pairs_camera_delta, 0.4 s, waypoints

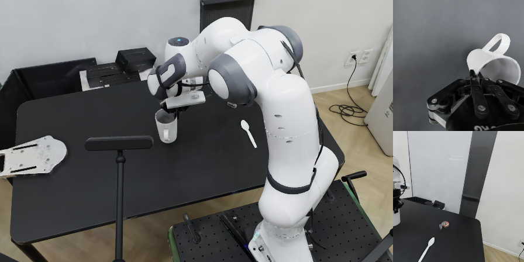R -79 -60 1381, -6 65 76, -95 18 -23, 6. Camera 1183, 0 -63 -77

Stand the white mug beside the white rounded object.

position x=+100 y=-17 z=+10 rotation rx=+0.0 ry=-17.1 rz=-21.0 grip=-6
